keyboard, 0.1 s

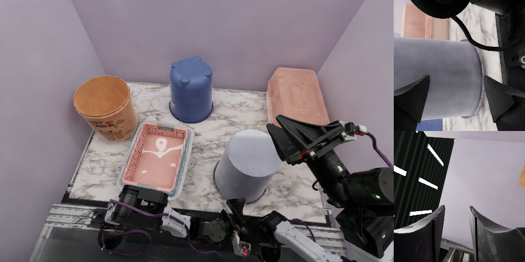R 178 355 248, -49 -28 82, -14 96 25, 38. L 188 851 188, 90 22 37, -6 91 -40, 88. Camera 939, 2 84 54, 100 -2 0

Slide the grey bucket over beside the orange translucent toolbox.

R> x1 L> r3 s2
